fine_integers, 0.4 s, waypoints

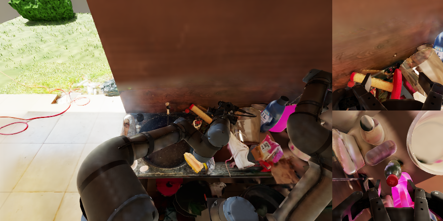R 534 -953 239, 8 -5 -100, -86 50 -10, 53. L 446 -311 338, 79 -41 -46, -47 -88 -3, 88. Camera -42 -2 911, 66 1 -75, 0 -100 -1
53367,-95332,23883,-15447,26818,-1350,5267,44642,-31144,33836,24216,-6313,14936,8760

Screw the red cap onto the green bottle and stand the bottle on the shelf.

50119,-97196,28383,-15331,26517,-3539,5233,44638,-31144,33837,24214,-6300,14947,8757
